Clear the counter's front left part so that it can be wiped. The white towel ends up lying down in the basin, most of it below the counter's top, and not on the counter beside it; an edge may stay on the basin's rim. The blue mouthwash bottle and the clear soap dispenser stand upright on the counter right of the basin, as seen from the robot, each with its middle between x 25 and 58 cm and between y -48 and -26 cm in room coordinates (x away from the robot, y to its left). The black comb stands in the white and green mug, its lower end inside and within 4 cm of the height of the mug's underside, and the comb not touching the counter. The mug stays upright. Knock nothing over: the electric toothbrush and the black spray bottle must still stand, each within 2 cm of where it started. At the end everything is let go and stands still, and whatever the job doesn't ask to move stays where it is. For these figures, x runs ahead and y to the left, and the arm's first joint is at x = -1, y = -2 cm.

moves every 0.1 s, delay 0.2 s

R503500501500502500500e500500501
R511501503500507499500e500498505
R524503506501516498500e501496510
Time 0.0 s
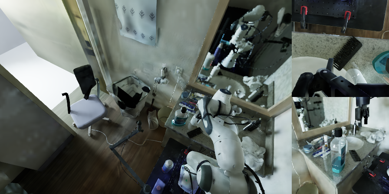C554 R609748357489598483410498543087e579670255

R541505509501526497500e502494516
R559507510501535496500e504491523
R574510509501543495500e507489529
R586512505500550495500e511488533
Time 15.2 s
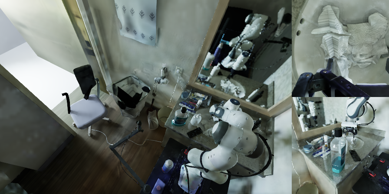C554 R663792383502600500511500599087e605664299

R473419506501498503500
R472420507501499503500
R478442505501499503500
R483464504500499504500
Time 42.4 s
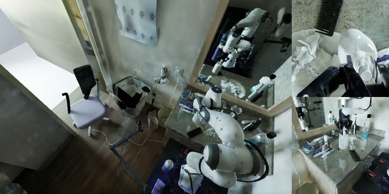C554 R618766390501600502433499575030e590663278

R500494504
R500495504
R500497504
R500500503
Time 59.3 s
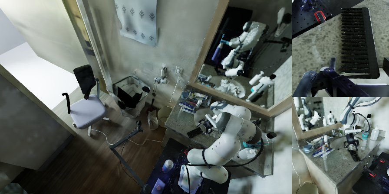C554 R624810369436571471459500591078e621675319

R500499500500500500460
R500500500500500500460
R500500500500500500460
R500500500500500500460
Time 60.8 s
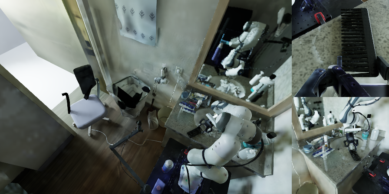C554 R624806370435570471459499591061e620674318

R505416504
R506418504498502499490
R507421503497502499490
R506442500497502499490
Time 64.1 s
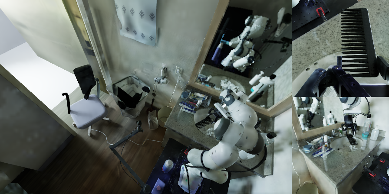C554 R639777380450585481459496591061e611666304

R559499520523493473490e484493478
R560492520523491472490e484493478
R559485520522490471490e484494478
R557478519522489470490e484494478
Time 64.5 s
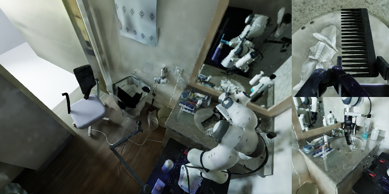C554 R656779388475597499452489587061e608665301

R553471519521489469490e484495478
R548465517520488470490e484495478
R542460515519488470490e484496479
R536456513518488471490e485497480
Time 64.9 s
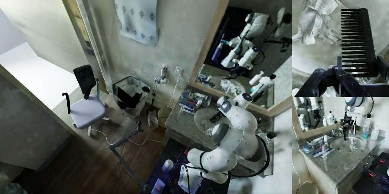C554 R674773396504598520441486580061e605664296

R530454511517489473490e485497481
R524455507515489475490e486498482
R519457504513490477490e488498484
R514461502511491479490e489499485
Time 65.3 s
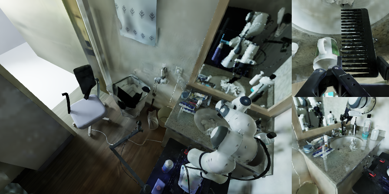C554 R685761403527588540430490571061e601663292

R511466500509493482490e491499487
R508473498507494485490e492499490
R506481496504495489490e494499492
R505488495502497493490e496500494
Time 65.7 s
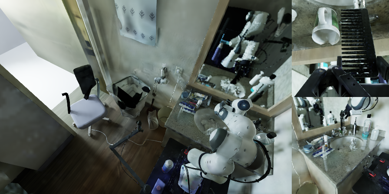C554 R689750406540576552423496564061e599663289

R504493494501498495490
R505495495500499496490
R504496495500499497490
R505496495
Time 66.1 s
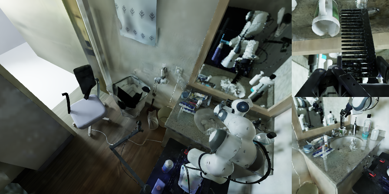C554 R689747406542572555422498562061e598662287

R504496495
R504497495
R503498496
R501499498
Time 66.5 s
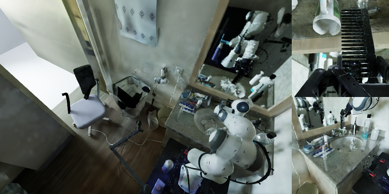C554 R689746406543571555422499562061e598662287

hold
hold
hold
hold
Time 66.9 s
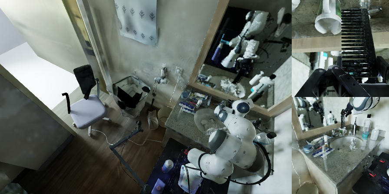C554 R690746405544571555421500562061e597662287

R515500505500502500490
R529500509500503500490
R542500514500505500490
R551501521500506501490
R555503525500506501490
R556505528500507502490
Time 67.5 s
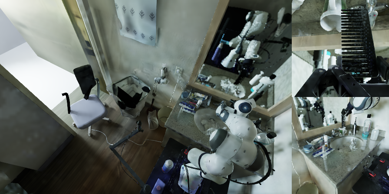C554 R696744404546570554423502563061e599663289

R551506528501506503490
R546506526501506504490
R536508522500504504490
R528510519500503504490
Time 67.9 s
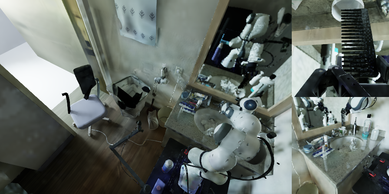C554 R710744408549569552426503567061e607664296

R519513516500503504490
R513516513500502504490
R508519511500502503490
R506519510501502503490
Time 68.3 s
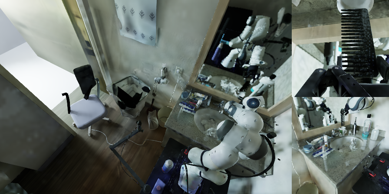C554 R717746411550570551427502568061e612666301

R506520509501502502490
R505521510502502502490
R504530509502502502490
R503539509502502502490
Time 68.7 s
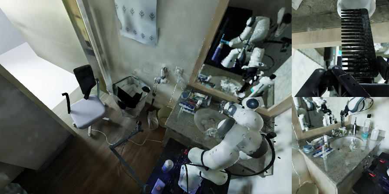C554 R718751411549571550427502568061e615667303

R501546509502502502490
R501550508501502502490
R500548508501502502490
R500545508502502502490
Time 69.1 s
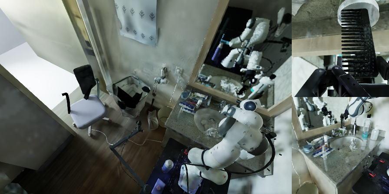C554 R719760412549571551427502568061e618669307

R500534508502502502490
R501525507
R501517507
R501513507
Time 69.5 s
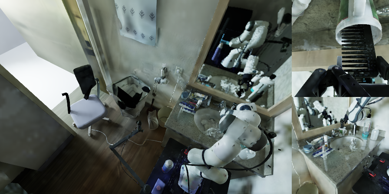C554 R718771412549571551427502568061e622672312

R500510507501502501515
R500508506501502502515
R500507506501502502515
R501506506502502502508
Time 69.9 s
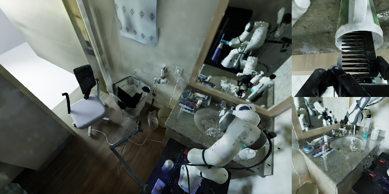C554 R719774412549571551427502568064e623673314

R501506506502502502500
R501506506502502502500
R501506505
R501504505
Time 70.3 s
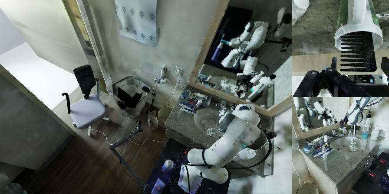C554 R718774412549571551427502569075e623673314

R502502505
R502500504
R502499502
R495489493
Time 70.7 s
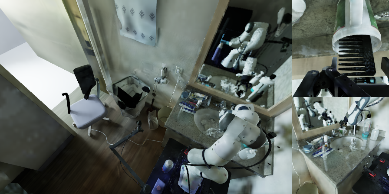C554 R718776413549571551428500569075e624674315

R487480485
R480470478499500500512
R473462471499500500512
R466452463498500501509
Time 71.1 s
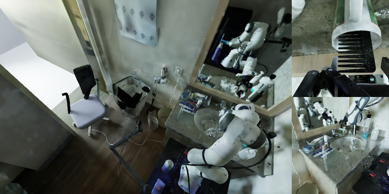C554 R719774414549570552428500569077e623674314

R460446459497500502500
R457441456497500503500
R456439454498500503500
R464458461498500503500
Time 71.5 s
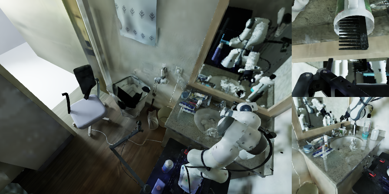C554 R714760409550569552428501569087e615668305

R470478471498500503500
R478497480498499503500
R484507486497499502500
R488509490497499502500
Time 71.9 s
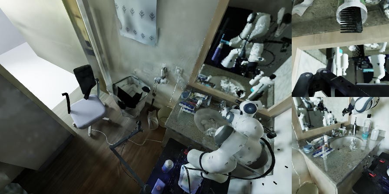C554 R707745401551569552428500570087e606663291

R490506491498499502500
R492503493
R493499494
R495498496
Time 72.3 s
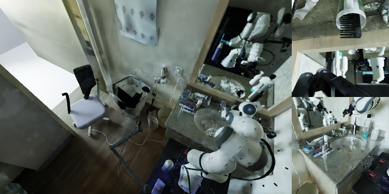C554 R705747399550570551428500569087e604663289

R498498498
hold
hold
R502501501
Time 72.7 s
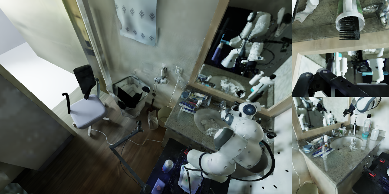C554 R704747398549571551428500569087e603663287

R501501501
R501501502
R501501502
R501501502
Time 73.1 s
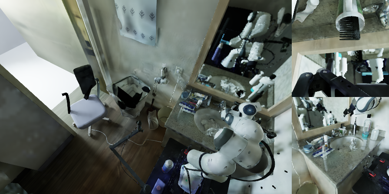C554 R704747398549571551428500569087e603663287

R501501502
R501501502
R501501502
R501501502
R501501502
R501500502
R501499502
R502498501
R502498501
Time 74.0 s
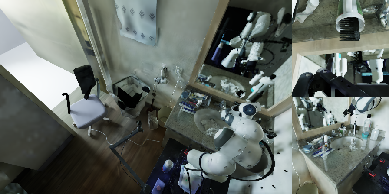C554 R703747398548571551428500569087e603663287

R502498501
R502498501
R502499501
hold
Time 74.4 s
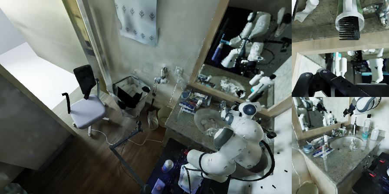C554 R704747398549571551428500569087e603663287

done
